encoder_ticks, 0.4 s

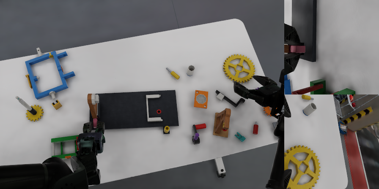R joints -14 -27 -26 -75 -7 39 52, 546 -487 77, 80 32 -51, 19 -94 -28, 96. L joints -80 37 -129 -110 -76 22 -58, 479 93 38, 71 -8 -70, 12 99 0, 14. Camera 149 -28 1099, 36 -7 -93, -18 -98 0
1891,1740,1749,1195,1966,2489,2636,96,1134,2466,577,791,1182,2295,1386,14

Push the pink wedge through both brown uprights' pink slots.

1891,1740,1749,1195,1966,2489,2636,96,1132,2466,577,790,1184,2293,1386,0
